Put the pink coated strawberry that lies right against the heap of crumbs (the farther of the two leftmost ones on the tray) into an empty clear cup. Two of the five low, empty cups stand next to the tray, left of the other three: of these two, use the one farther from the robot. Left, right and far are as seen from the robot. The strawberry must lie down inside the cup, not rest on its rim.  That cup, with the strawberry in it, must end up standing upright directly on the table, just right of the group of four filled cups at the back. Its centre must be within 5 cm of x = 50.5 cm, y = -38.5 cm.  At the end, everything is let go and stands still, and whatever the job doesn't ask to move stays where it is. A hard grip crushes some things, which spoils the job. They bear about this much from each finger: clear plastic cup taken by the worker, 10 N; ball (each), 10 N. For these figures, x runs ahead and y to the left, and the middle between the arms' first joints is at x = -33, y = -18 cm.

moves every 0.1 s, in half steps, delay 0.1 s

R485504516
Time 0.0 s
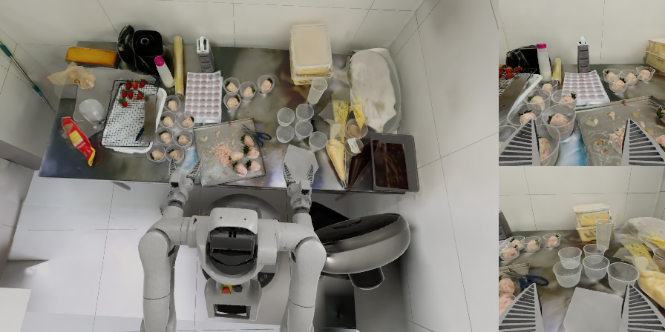C573 R565792342506537593600503492118e535742183 L434791348504537593600501496119e425737185

R469506534501498498500
R442510566501494498500
R422512591499494497500
R415508606499494497500
R418504611501492498500
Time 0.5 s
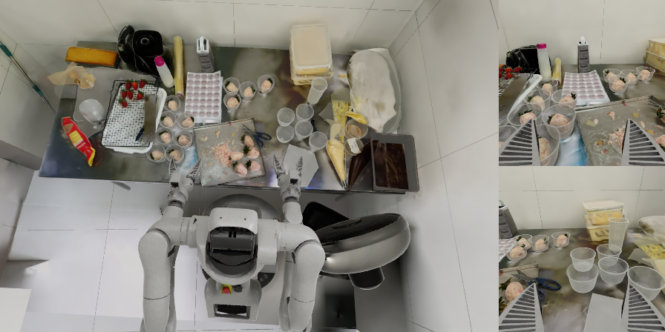C573 R552795355504539592600502495118e536756193 L434791348504537593600501496119e425737185

R419504613498492499500
R419504613496492499500
R420500616496490499500
R420500616496490499500
R421500614496486501500
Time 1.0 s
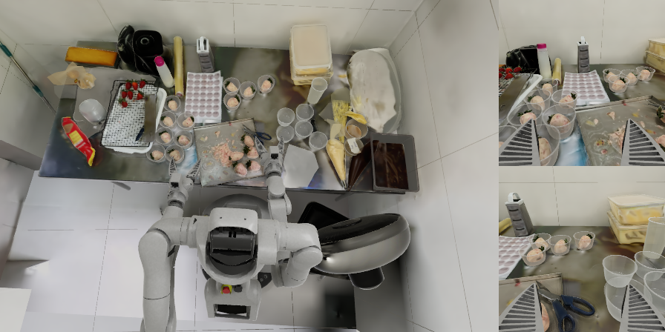C573 R530799381496543590600502504118e534779224 L434791348504537593600501496119e425737185

R419500613494484500500
R413500611492478500500
R403500610492472500500
R409500604490462497460
R416500597487454494460
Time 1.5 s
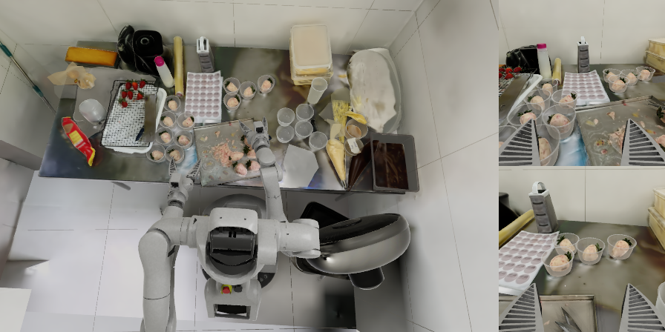C573 R507802407478550584597503523109e533784260 L434791348504537593600501496119e425737185

R440498574488452490464
R455494551489452488489
R470498522490450484494
R485498508490450484500
R499496491493452483500
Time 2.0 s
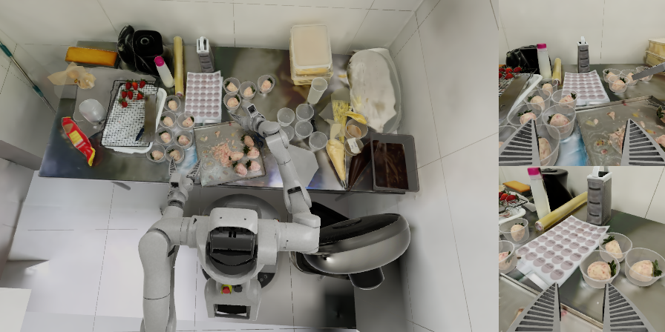C573 R490805417449562560577501564063e552778294 L434791348504537593600501496119e425737185

R505492478493452481500
R506492460493452481500
R510488455494452479500
R511488438494454477500
R511484430494454477500
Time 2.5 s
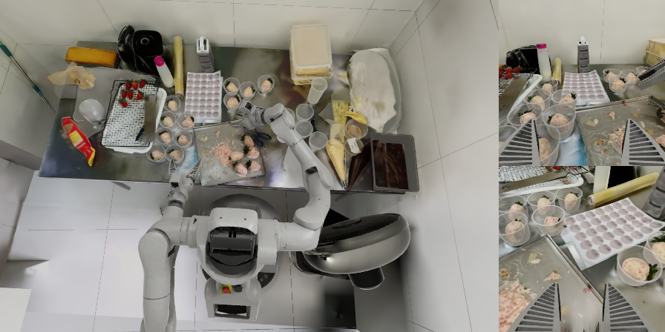C573 R488806404440575528542499591063e571763311 L434791348504537593600501496119e425737185

R508486414494456473500
R509484411497458470500
R505482403497462468500e526418544
R503484401498466466500e517414545
R503476436502478473500
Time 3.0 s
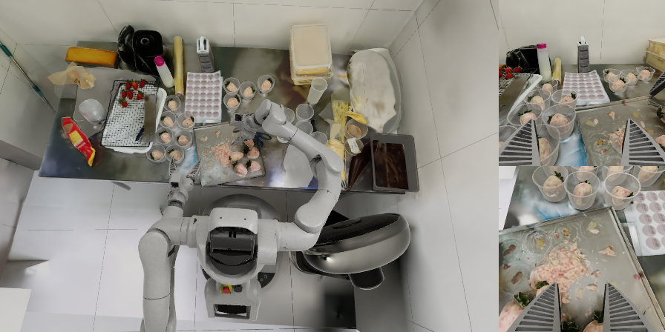C573 R488807378456590501504501600063e578748320 L434791348504537593600501496119e425737185

R496480457503486484500
R496490478502494492500
R500494494e504482508
Re505486504
R501498503
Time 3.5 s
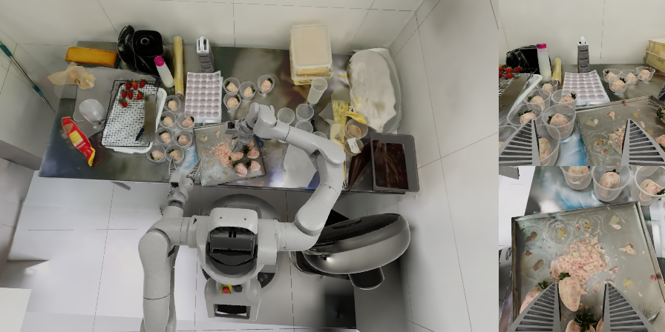C573 R488804370466594499496500600063e578739324 L434791348504537593600501496119e425737185

hold
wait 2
R504516493500492500486
R510530488500484500486
R516550482500474500493
R523562480500466500500e533488489
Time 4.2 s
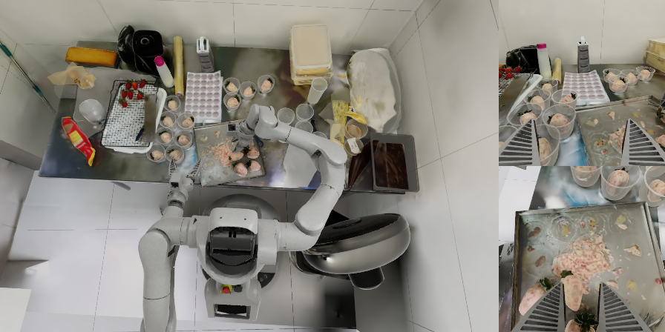C573 R489808368466594496488499599048e580739324 L434791348504537593600501496119e425737185

R517566478498470499500e525486493
R508552496502480501500
R493550496501490503500
R486552498
R487544496e491504503
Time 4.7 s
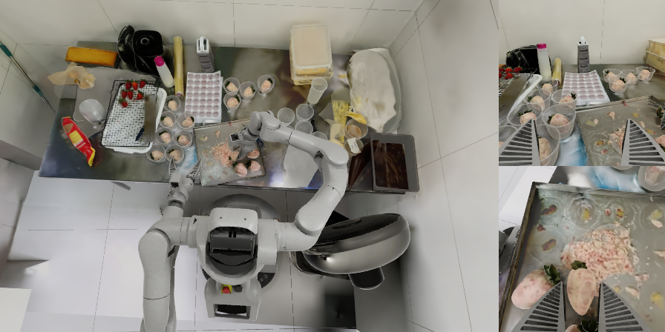C573 R491823363467594490469500595048e584740321 L434791348504537593600501496119e425737185

R487536496e490496505
R490514505
R493510502
R496506501
R496504499
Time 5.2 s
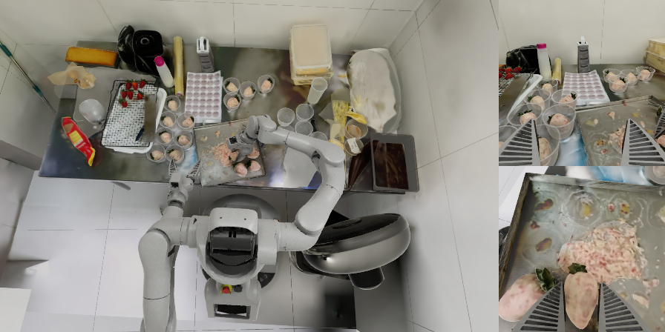C573 R489829363467594490469500595048e582741322 L434791348504537593600501496119e425737185

hold
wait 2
R500502500500500500493
R500500500500500500493
R498500499500500500495
hold
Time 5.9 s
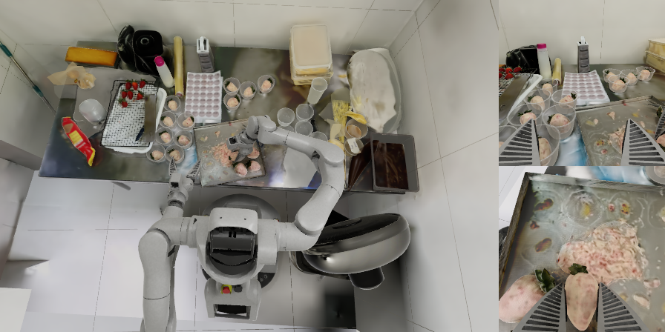C573 R489830363467594490469500595044e582741322 L434791348504537593600501496119e425737185

hold
hold
R502500501500500500507
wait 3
R504480501
R505460504
R515418513500504500500
R526390523501510498500
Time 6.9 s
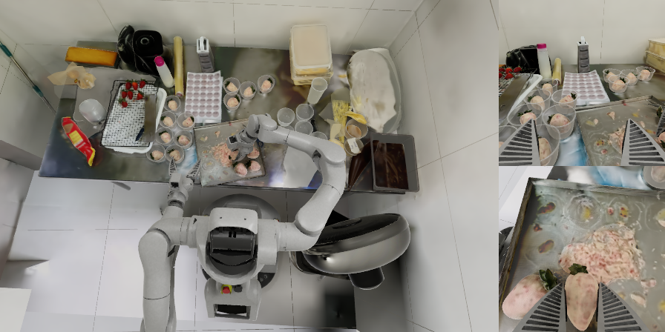C573 R489824363467594489469500595044e584738322 L434791348504537593600501496119e425737185

R554412548501528498500
R574448565501544498500e541464490
R588482569501552498500e541482481
R587492571501552496500
R587500564499552497500
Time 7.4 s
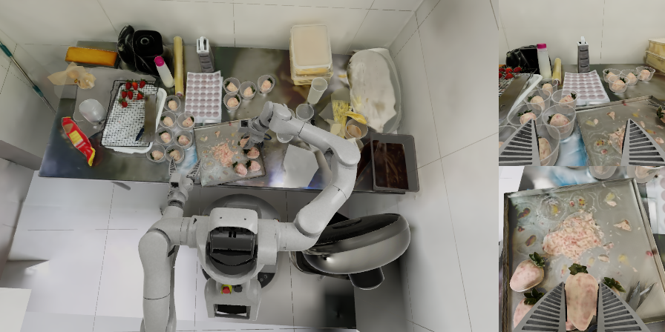C573 R504810376466594500500500600044e591731321 L434791348504537593600501496119e425737185

R586504560499554497500
R588508561499554497500
R587510558497552497500
R587510558497552497500
R585508558498554499500
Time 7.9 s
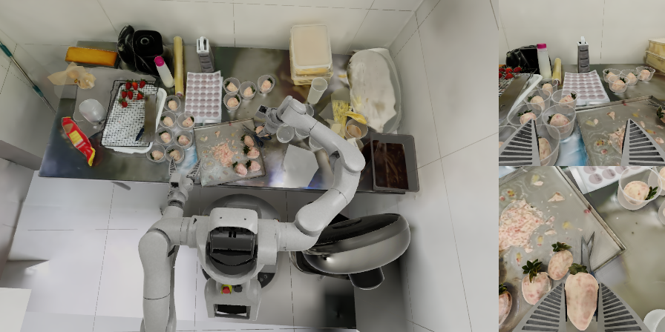C573 R525809393471594515545500590044e593733318 L434791348504537593600501496119e425737185

R582512553496552499500
R585510556497552497500
R589494571501552496500
R588490573503552497500
R579496562501548498500
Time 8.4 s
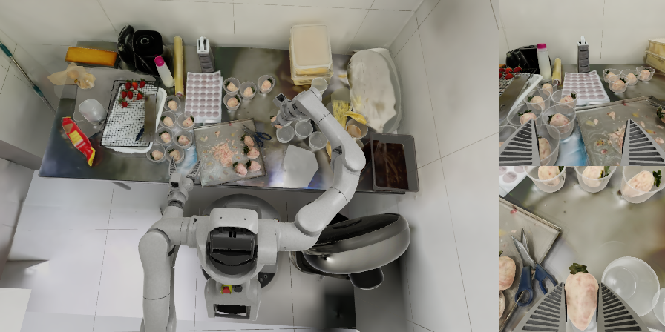C573 R545811408481595525580501560044e592731320 L434791348504537593600501496119e425737185

R570496557501544498500
R548498540498532499500
R530500524498520499500
R513498512500510500500e498484506
R501496504e506486500
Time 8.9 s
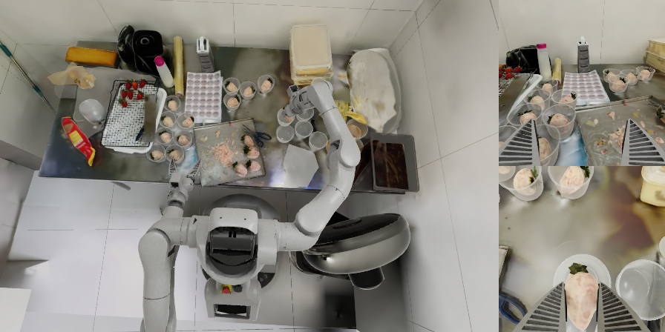C573 R558812418490595528594500534044e587730324 L434791348504537593600501496119e425737185

R505488510
R502492507
R499496502
R499496504
hold
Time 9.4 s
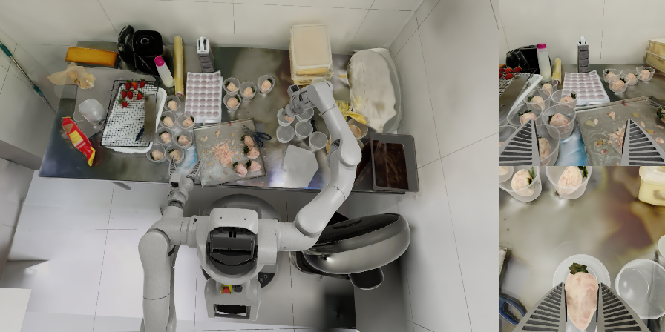C573 R559811418490595529594500533044e588728324 L434791348504537593600501496119e425737185

hold
hold
hold
R500518506
R496536511
R494552513
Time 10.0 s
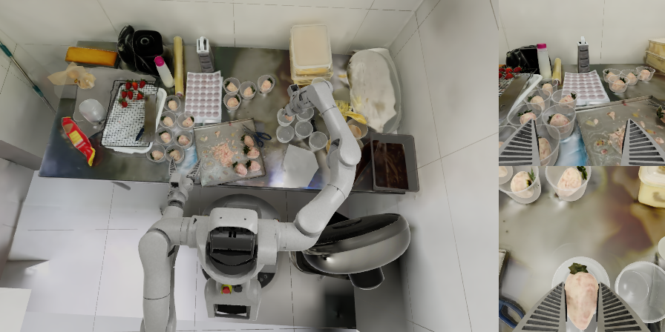C573 R559812420490595530594500533044e587729324 L434791348504537593600501496119e425737185

R491556514
R493548510e487500507
R491540508e492496506
R493512515
R493508508
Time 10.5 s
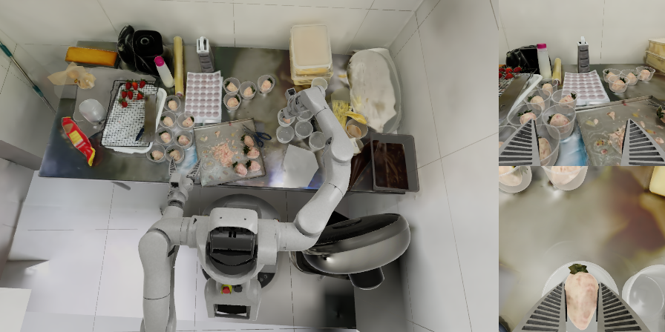C573 R558824422490595529594500533044e584730325 L434791348504537593600501496119e425737185

R497506501500500500514
R500504500500500500506
hold
R501504498
R501504496
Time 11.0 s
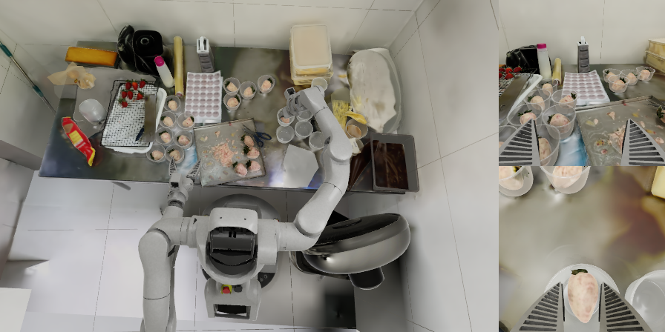C573 R557824423489595530594500533051e583730326 L434791348504537593600501496119e425737185

R501504496
hold
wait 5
R502480494
R504462489
R498446480505502497465
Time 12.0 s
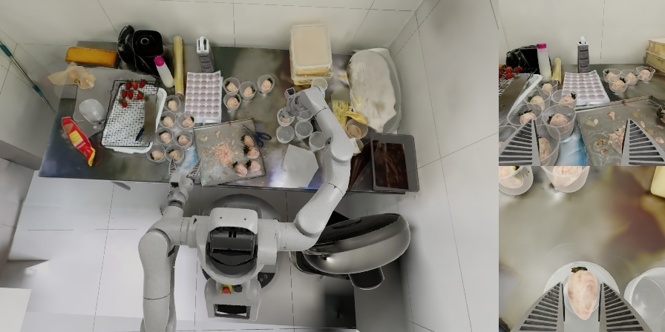C573 R557823422490595529594500533051e585731324 L434791348504537593600501496119e425737185

R492440472513502493465
R480470462522504490484e574518443
R473498465529506488500e569532433
R466506469531508489500
R460508467531508489500
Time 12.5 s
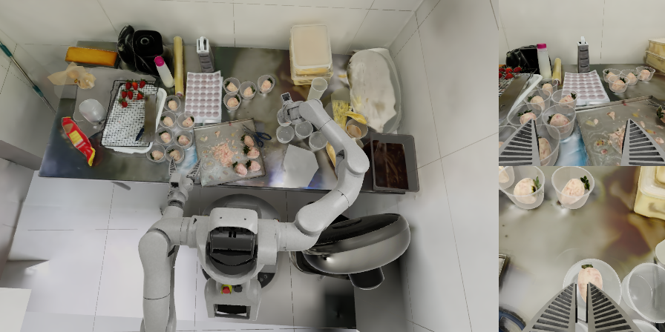C573 R553813417499588547595486528013e597733315 L434791348504537593600501496119e425737185

R463508472523506493500
R473506479516504496500
R488504490509502499500
R495504496
Re503490503
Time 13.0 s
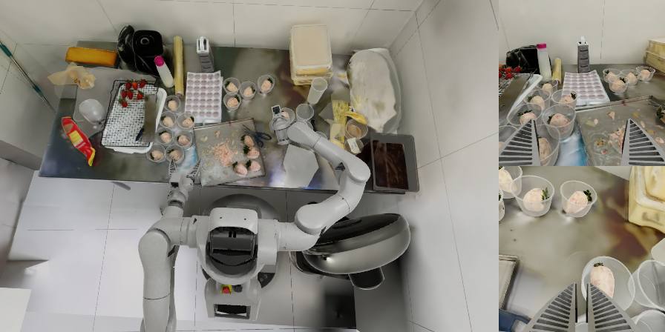C573 R546814412505580560595478521013e601740308 L434791348504537593600501496119e425737185

Re503490503
R500490508
R497494503
hold
hold
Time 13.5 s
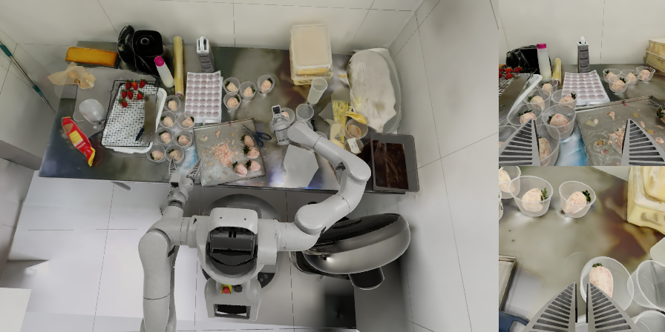C573 R547814413506580560595478521013e601740308 L434791348504537593600501496119e425737185

hold
R501514509
R502526520
R506534527
R504540526
R501534523
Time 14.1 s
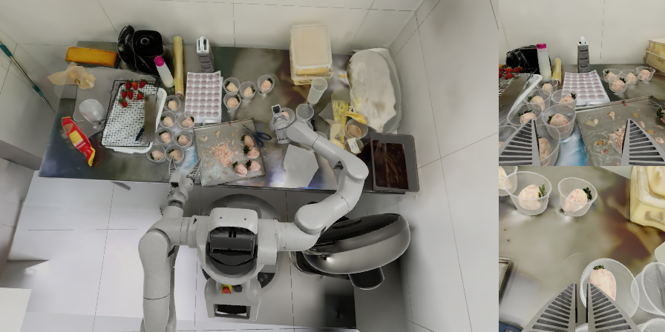C573 R547819416505580560595478521013e600741309 L434791348504537593600501496119e425737185

R500528519
R500518513
R501514509
R502508507501500498493e498492506
R503504503501500498493e501492504
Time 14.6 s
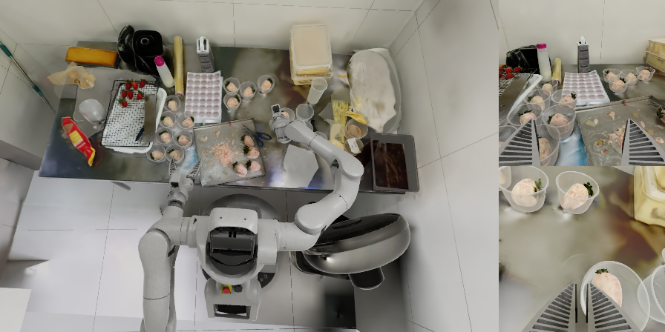C573 R547825419505580560595477521012e597743310 L434791348504537593600501496119e425737185

R500492508
R499496504
R499496504
R499496504
hold
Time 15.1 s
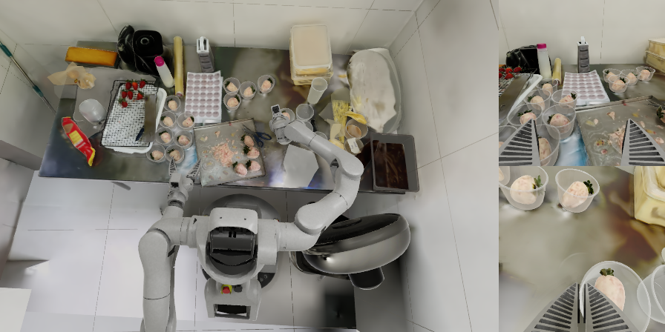C573 R547825420506580560595477522007e597741311 L434791348504537593600501496119e425737185

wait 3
R497482503
R495464509
R495454536
R497456558
R498474581
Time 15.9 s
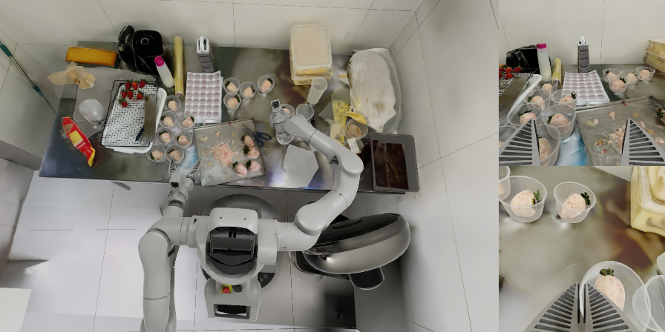C573 R547818425506580560595477521007e595739314 L434791348504537593600501496119e425737185

R500492594
R504502595
R501502590
R502502580
R500502573
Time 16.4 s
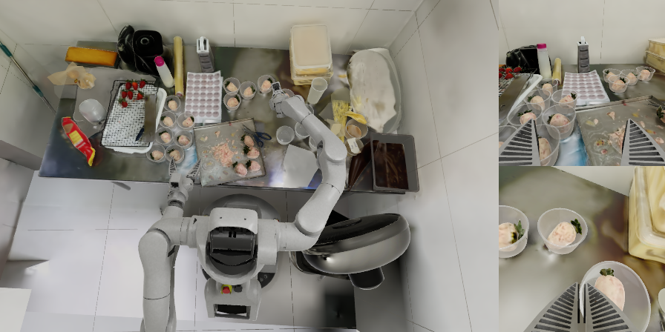C573 R547817447505580560595478521007e579735325 L434791348504537593600501496119e425737185

R502514555
R500524542
R499530523e438516506
R499528510
R500536494
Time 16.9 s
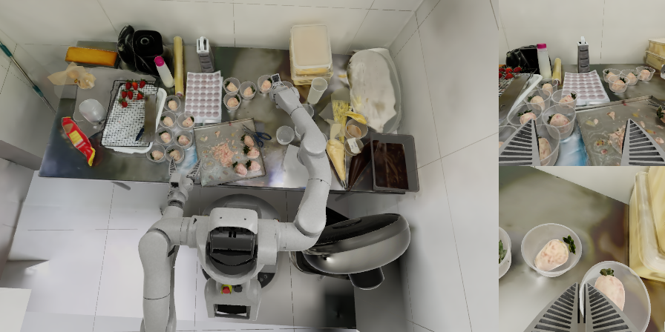C573 R547820459505579561595478521006e562735330 L434791348504537593600501496119e425737185

R503524497
R503512499
R504508499
R504506499
R504504499
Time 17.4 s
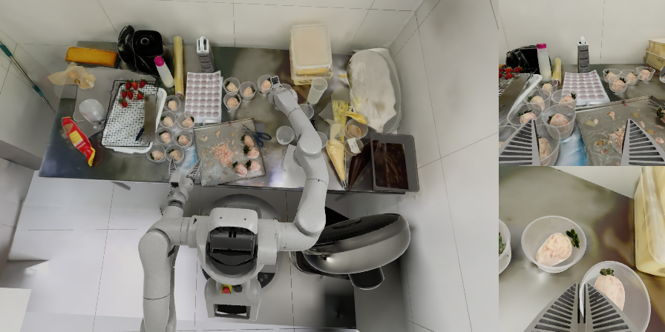C573 R546824459505580560595478521006e559737330 L434791348504537593600501496119e425737185

R505504497
R507504498
R507504498
R504502499
hold
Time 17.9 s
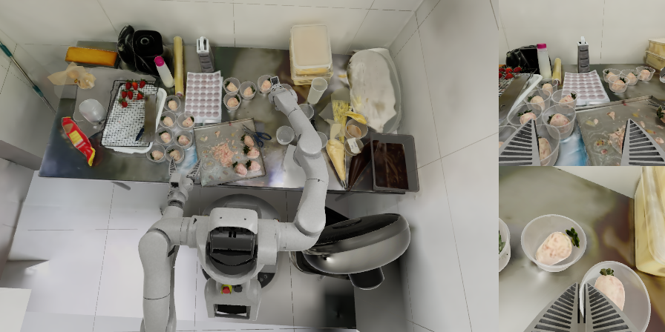C573 R547824458505580560595477521006e559737330 L434791348504537593600501496119e425737185

hold
hold
R500500500500500500508
R500500500500500500508
R500500500500500500505
hold
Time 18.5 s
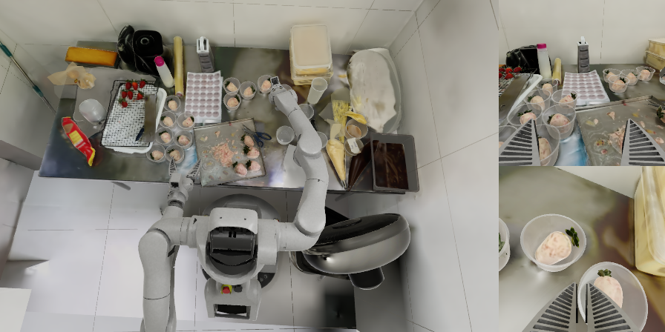C573 R547824458506580560595477521012e560737330 L434791348504537593600501496119e425737185

hold
hold
R498480485
R499460470
R496442451
R498430439
